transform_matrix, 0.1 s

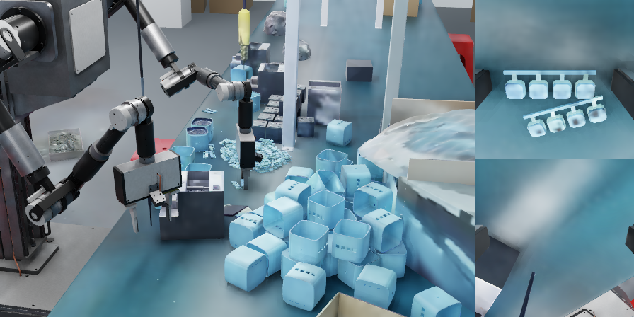R 394 -412 112, 1 3 -100, -69 -72 -3, 82. L 538 49 12, -1 -1 -100, 27 -96 0, 68. Camera 850 -1698 881, -17 90 -41, 98 19 0
right matrix: 0.721 -0.693 0.012 0.394 -0.693 -0.720 0.027 -0.412 -0.010 -0.028 -1.000 0.112; gripper: 0.082
left matrix: 0.963 0.270 -0.007 0.538 0.270 -0.963 -0.006 0.049 -0.008 0.004 -1.000 0.012; gripper: 0.068

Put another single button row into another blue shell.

right matrix: 0.721 -0.692 0.012 0.395 -0.692 -0.721 0.027 -0.412 -0.010 -0.028 -1.000 0.112
left matrix: 0.963 0.269 -0.007 0.538 0.269 -0.963 -0.007 0.049 -0.009 0.005 -1.000 0.012; gripper: 0.063
